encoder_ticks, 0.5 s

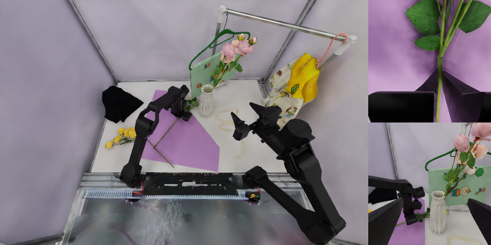R joints 29 32 56 -31 -1 0, 204 -191 391, 86 49 -11, 50 -87 -1, 86. L joints -29 139 115 -67 0 5, 405 85 15, -2 1 -100, -56 -83 0, 3. Camera -110 13 855, 49 3 -87, 1 -100 -3
2375,2409,2687,1698,2034,2052,86,1722,3628,3354,1283,2047,2108,3

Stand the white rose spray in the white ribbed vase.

2376,2418,2693,1691,2036,2053,86,1709,3638,3373,1275,2048,2056,0
